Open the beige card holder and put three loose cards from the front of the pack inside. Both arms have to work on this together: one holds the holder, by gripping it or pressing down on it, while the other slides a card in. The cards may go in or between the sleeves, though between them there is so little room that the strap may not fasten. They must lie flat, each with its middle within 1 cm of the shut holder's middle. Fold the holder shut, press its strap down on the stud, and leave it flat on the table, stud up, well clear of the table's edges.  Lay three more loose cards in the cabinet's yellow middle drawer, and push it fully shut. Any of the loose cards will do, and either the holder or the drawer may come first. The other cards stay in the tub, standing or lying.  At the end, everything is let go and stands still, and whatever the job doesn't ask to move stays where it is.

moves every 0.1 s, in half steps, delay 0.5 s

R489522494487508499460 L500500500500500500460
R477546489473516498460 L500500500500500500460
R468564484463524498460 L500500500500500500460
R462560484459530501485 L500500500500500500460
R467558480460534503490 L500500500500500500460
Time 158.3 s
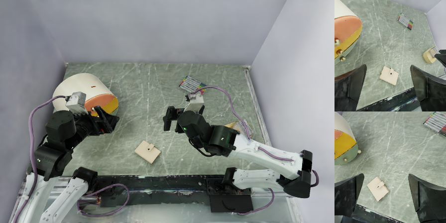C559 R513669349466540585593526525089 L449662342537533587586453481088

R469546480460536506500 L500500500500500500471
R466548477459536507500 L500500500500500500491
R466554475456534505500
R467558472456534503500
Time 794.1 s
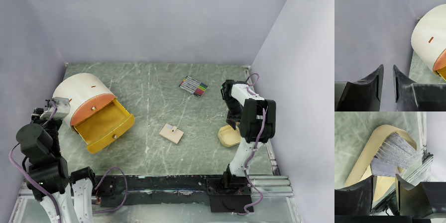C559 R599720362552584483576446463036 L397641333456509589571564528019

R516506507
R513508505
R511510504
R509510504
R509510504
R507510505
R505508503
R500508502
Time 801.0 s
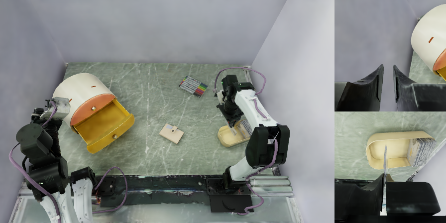C559 R580705357514599509591483537003 L397641333456509589571564528019

R429438503519512514498
R442446506519510512498
R442446504519512512498
R440446505519514514498
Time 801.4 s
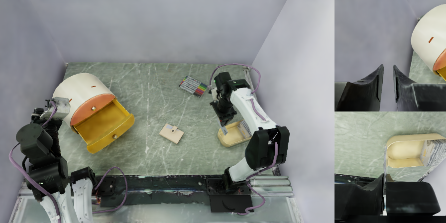C559 R569700356506599510594491533003 L397641333456509589571564528019

R428440505520512516498
R442446506519510514498
R442446508519512514498
R438446507520514516498
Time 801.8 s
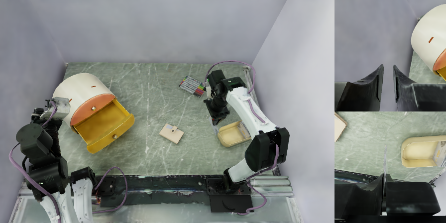C559 R558696356497599512596499529003 L397641333456509589571564528019

R422440509522512518498
R439446511522510516498
R438448515522512518498
R434448518522514518498
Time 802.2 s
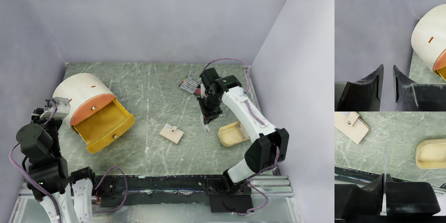C559 R547691355489598515597507525003 L397641333456509589571564528019

R418440520525514523498
R429444523527512519498
R428448526525514521498
R426448528525516521498
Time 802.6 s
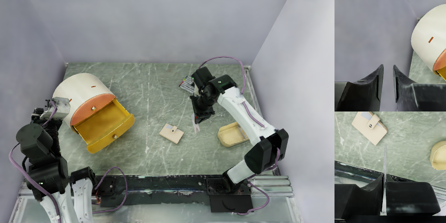C559 R536687353481597517597515522003 L397641333456509589571564528019

R412442527526516525498
R425448531525512521498
R423448531525514521498
R421446531525516523498
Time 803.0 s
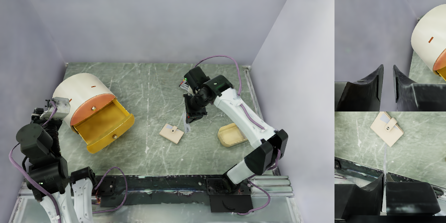C559 R527683351474595520596522519003 L397641333456509589571564528019

R408440530526516527498
R425444531525514523498
R422444535528516525498
R418444538528518525498
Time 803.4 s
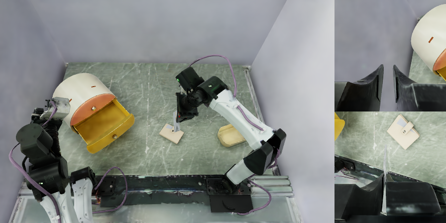C559 R515678350466591524594531515003 L397641333456509589571564528019

R405438535528518527498
R422442537527516523498
R421448542527516519498
R418454544526516515498
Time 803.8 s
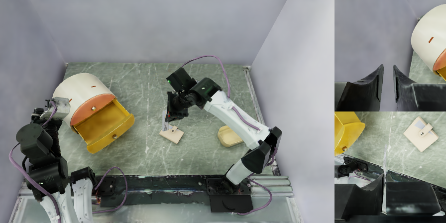C559 R504675348459587526591539512003 L397641333456509589571564528019

R403456543526514515498
R396462541525512513498
R400466540525512511498
R405464543524512509498
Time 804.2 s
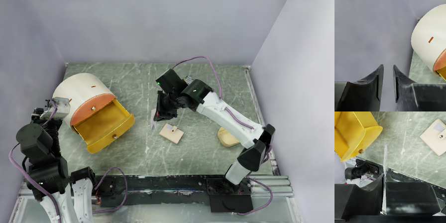C559 R492672348453583529588546510003 L397641333456509589571564528019

R406466541524512509498
R416470537522512508498
R431474531519512504498
R447474528519512502498
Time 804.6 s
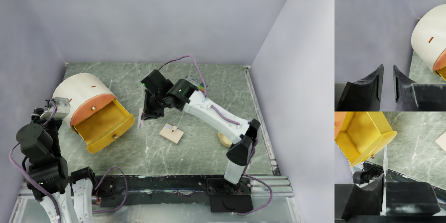C559 R479672349451582530587549510003 L397641333456509589571564528019

R464480530519512502498
R476486530519512502498
R484488530519510502498
R482484530519510504498
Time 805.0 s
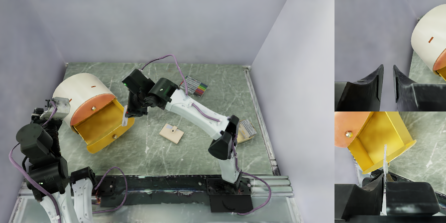C559 R465672351449579533585551510003 L397641333456509589571564528019

R480478531519508504498
R478476529520508506498
R480474529522508506498
R483480526519508504498
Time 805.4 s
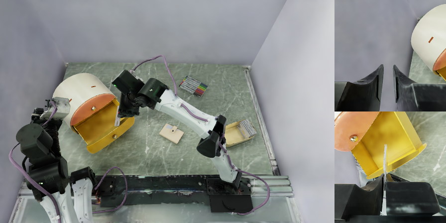C559 R457674352450580533586550509003 L397641333456509589571564528019

R485476526522508506498
R487472527522508506498
R491468526522508506498
R491468526520508506498
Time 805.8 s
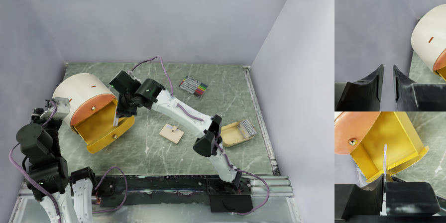C559 R455676353450580533586550509003 L397641333456509589571564528019

R491468526520508506498
R491468526520508506498
R493470524520508506498
R494476522515506505498
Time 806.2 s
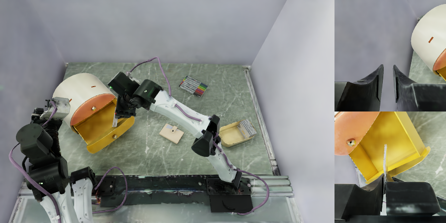C559 R454678353451581533587549509003 L397641333456509589571564528019

R498482517511506504498
R501486512507504503498
R502488508
R500492502
R502494500
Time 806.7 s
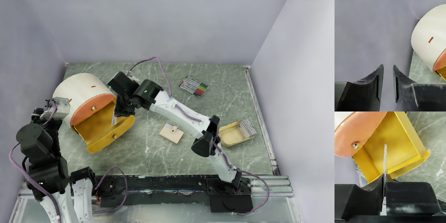C559 R453676354450578537586550510003 L397641333456509589571564528019

R502496498
R502498498
R502498498
R502496498
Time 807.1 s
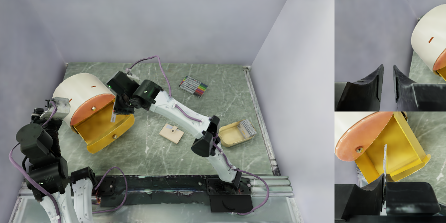C559 R452675356451576541586550510003 L397641333456509589571564528019

R502496498
R502496498
R502498498
R502496498
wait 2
R491516508
R479538517
R469556525
R459578529
R467584526499498494498
R471596527496498491498
R477594525496500489498
R481574525496500493498
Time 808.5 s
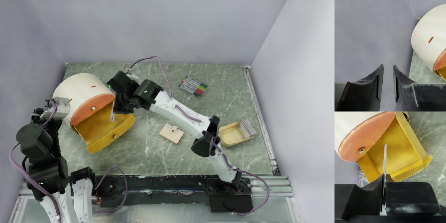C559 R451673357449575542585552510003 L397641333456509589571564528019

R483574524496500493498
R482566522499500494498
R484562522499500494498
R488562519498498492498
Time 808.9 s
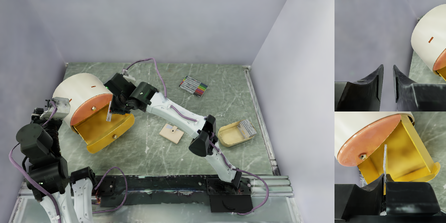C559 R447678359447574543584553511003 L397641333456509589571564528019

R490564519496498491498
R492562518496500493498
R490556519497500495498
R489550517
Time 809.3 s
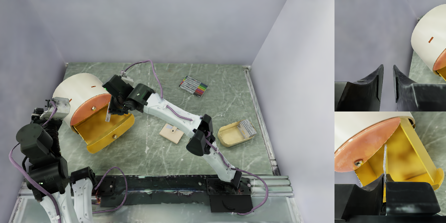C559 R444683361448574543584553511003 L397641333456509589571564528019

R489554517499500494498
R491556514496500493498
R493554514496500493498
R497544513499500494498
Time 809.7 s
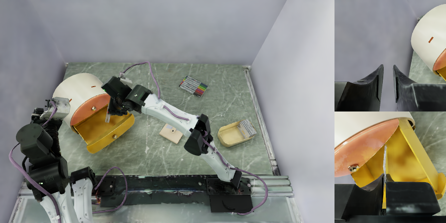C559 R443687363448574542584552511003 L397641333456509589571564528019

R498536511
R498532511
R500534510499500494498
R504534507496500493498
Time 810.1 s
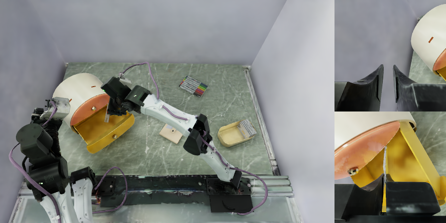C559 R442688363448574542584553511003 L397641333456509589571564528019

R503536505496500493498
R502528502497500495498
R502514498
R501502496
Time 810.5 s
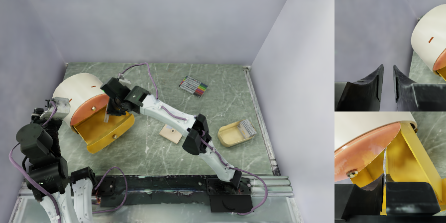C559 R441689364448574543584553511003 L397641333456509589571564528019

R499498496
R500496498
R500496498
R500494498
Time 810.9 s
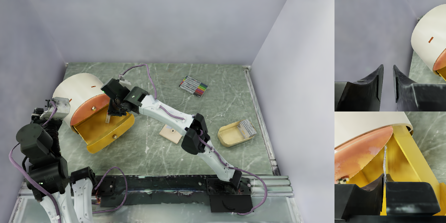C559 R441694365450576542586551510003 L397641333456509589571564528019

R500494498
R500492498
R500492498
R500492500
R500492500
R500492498500500500527
R500492498500500500527
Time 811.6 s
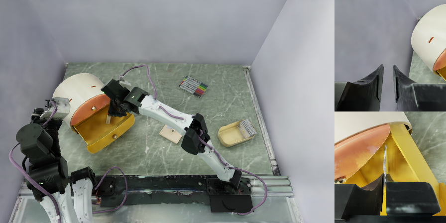C559 R442694365450576541586550510003 L397641333456509589571564528019

R500494500500500500522
R500492500
R500494500
hold
R502508498
R502514500
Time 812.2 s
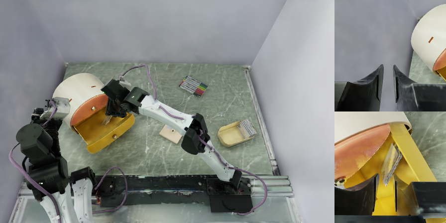C559 R442694365450576541586550510028 L397641333456509589571564528019

R502514500
R509496492
R517476484
R526458478
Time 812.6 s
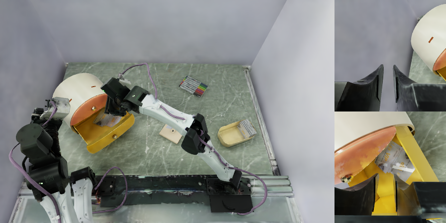C559 R441692365449575542585552511028 L397641333456509589571564528019

R535438474
R547406463
R558380455503500505500
R557384443515496505500
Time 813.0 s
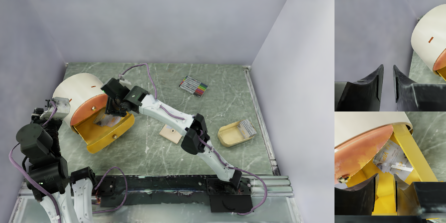C559 R442693365450576541586550510028 L397641333456509589571564528019

R553402433525492501500
R541440434538486496500
R519458447549484498500
R508476463555484498500
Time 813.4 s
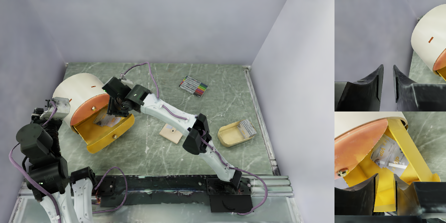C559 R446689362452578541587549510028 L397641333456509589571564528019

R505476474560484501500
R504468479562484503500
R504458479563484507500
R502450479563484509500
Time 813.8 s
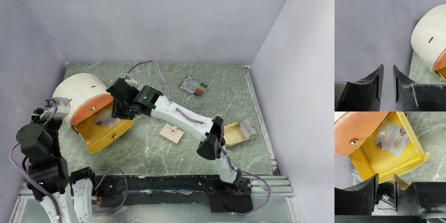C559 R453677351451575544587546519028 L397641333456509589571564528019

R504452479563484509500
R506454478563486507500
R507456476563486507500
R507462474563486507500
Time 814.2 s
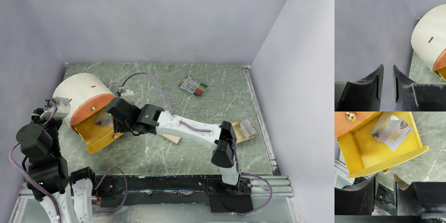C559 R455681343449568553586534539028 L397641333456509589571564528019

R509468474561486507500
R506494482551490509500
R506516489541494512500
R504514499530498514500
